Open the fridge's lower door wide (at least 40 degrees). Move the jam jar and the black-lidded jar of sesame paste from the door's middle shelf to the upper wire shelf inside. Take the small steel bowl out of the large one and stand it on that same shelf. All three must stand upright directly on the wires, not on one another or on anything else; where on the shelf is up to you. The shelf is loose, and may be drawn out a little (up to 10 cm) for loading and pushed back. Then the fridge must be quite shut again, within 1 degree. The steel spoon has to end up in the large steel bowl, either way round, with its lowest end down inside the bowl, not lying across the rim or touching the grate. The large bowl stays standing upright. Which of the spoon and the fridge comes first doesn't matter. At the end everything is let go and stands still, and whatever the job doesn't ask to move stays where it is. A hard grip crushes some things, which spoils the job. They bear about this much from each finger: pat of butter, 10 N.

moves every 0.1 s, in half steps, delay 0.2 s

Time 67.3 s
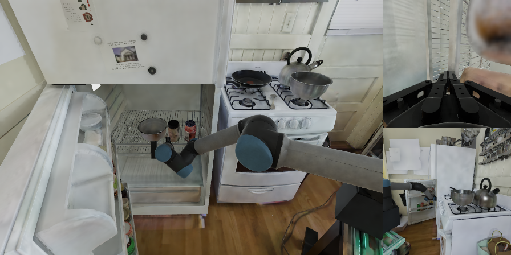C536 R467693462498560580499420560001

R505502556
R505502554
R505502554
R505504556
R505504554
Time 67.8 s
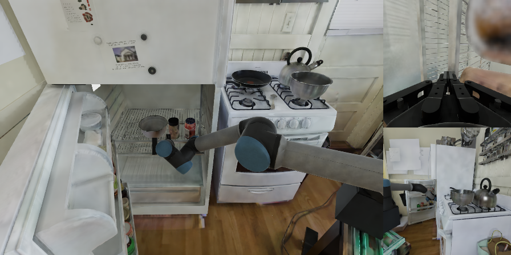C536 R467693469498560580499420560001

R505504554
R505504554
R506502544
R506502531
R507492507
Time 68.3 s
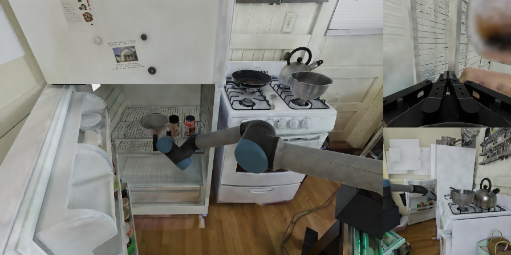C536 R467693476498560580499420560001

R506484485
R506458453
R504430427
R504434435
R502444451
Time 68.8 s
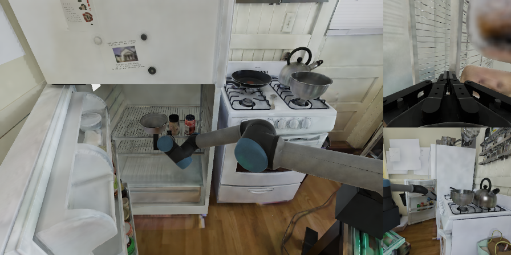C536 R467692476498561580498420560001

R501462474
R500476488
R499482496
R498486500
R498488502
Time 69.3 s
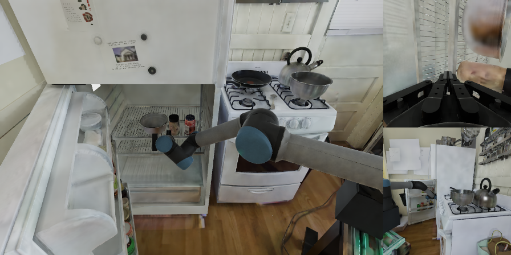C536 R468686469498561580498420561001

R498492502
R498496502
hold
hold
hold
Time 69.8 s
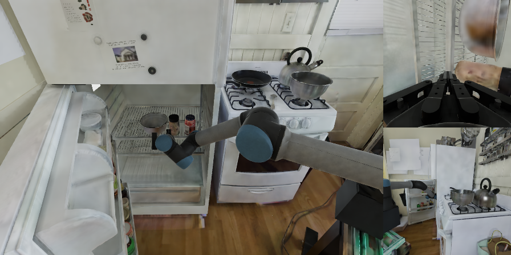C536 R468684469498560580499420560001

R506494469498490500499
R512486438498480500499
R522470388496464501514
R530456347496452501508
R540440311496438499519
R548430286496428499519
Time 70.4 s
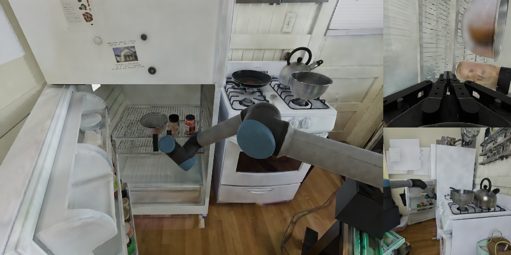C536 R469682463492561579495421561001

R556420269496418497523
R561412260496410497519
R560410252495406495527
R560408248495404495522
R547414244495406495528
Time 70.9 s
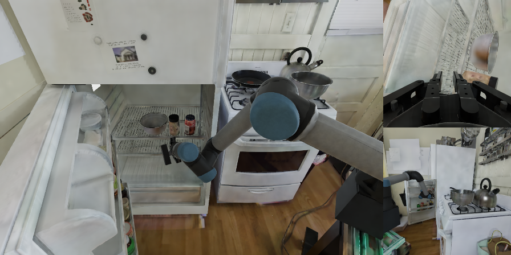C536 R475672432465563569472422556024

R532420242495406495523
R513434246495412495520
R496446254495418495515
R475460263497424496510
R458470270497428496500
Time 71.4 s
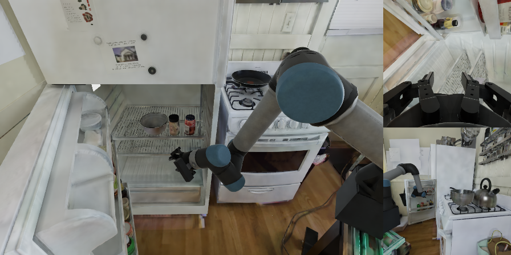C536 R480660394439566543446425538052

R440480276499434496505
R429488279499438496500
R419492283499440496505
R413494284499442496500
R412500290499444494505
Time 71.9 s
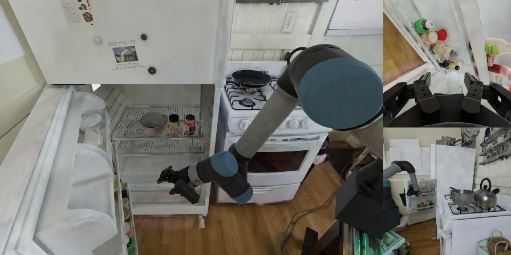C536 R473655360429568518434427517060

R412504294499446494500
R426506320499454494500
R437506347499460496500
R460508394499472496500
R477508432500482498500
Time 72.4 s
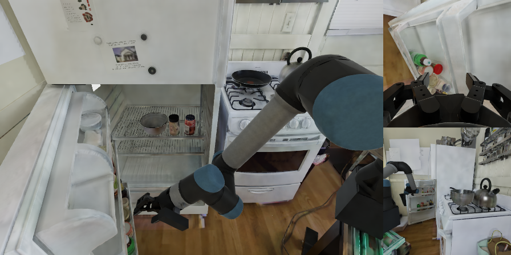C536 R460654329428569498431428498065

R489510463500490498500
R497510480
R501512490
R503512494
R504510497
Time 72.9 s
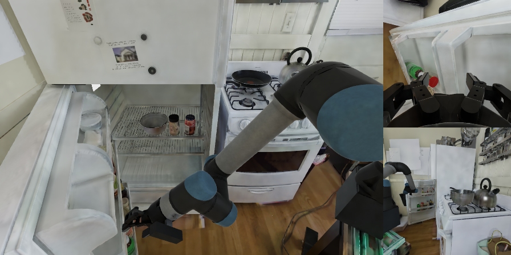C536 R456653319429570491431428491065

R502508500
R502504500
hold
hold
hold
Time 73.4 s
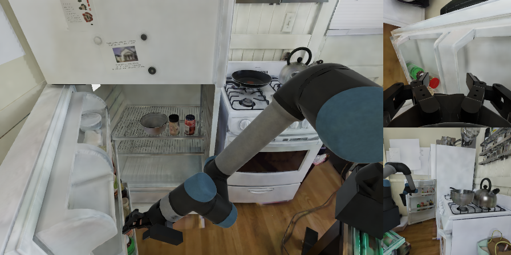C536 R456655318429570490430429491065

hold
R486512500
R471526498
R457540496
R447550493
R445552493
R444552491
R466538500
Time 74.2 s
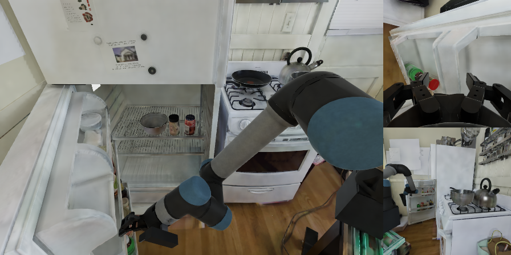C536 R452659318429570490430429491065

R489526509500496500500
R513516521500494500500
R530508530500490500500
R544504541500488500500
R553500548500486500500
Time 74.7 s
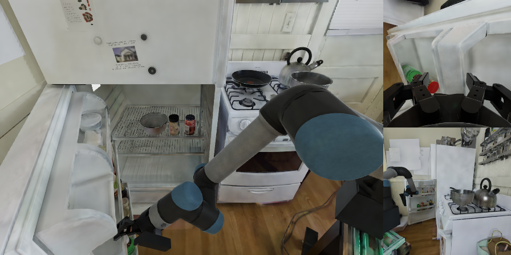C536 R448665318430570489431429490065

R562498554500484500500
R566498560500484500500
R569496564500482500500
R569496568500482500500
R600464570500482500500
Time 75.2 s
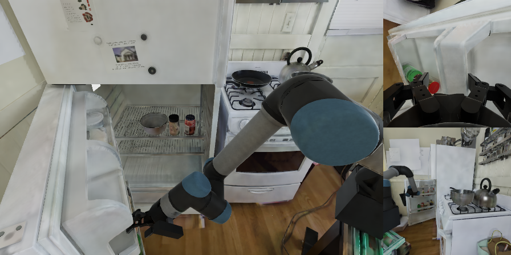C536 R456665325431570484431429485065

R628432572500484500500
R666400551500486502500
R693380529500488502500
R706368485500490502500
R707364447500492502500
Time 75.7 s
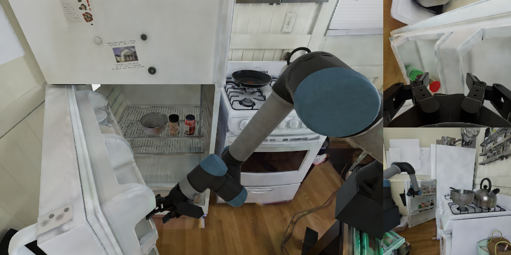C536 R472660334433571478433429479065

R698360411500492502500
R689358388500492502500
R676360382500492502500
R666364381500492502500
R640382401500494502500
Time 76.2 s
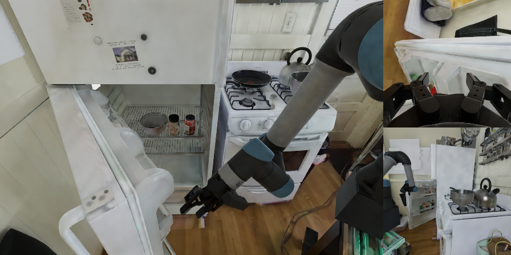C536 R502640326434570475434429476065

R616400418500494502500
R581430445
R550456467
R528474482
R513486492
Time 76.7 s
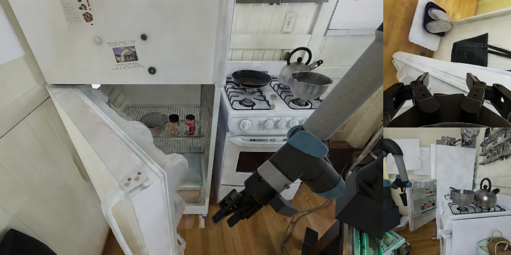C536 R522624312434570472435429473065

R506492497
R504494497
R502496500
hold
hold
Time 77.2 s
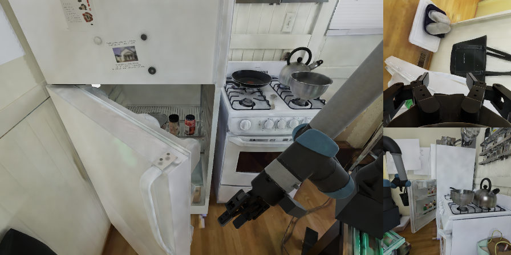C536 R525622310434570472436429473065

hold
hold
R512496531494518499500
R524490559488536500500
R549478613476566499495
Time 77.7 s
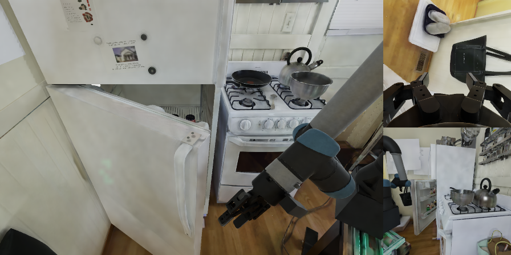C536 R525621310434570472436428473065

R569470656466590500495
R586462692458612502491
R597458717452624502491
R605454730448632503489
R610454738448636503491
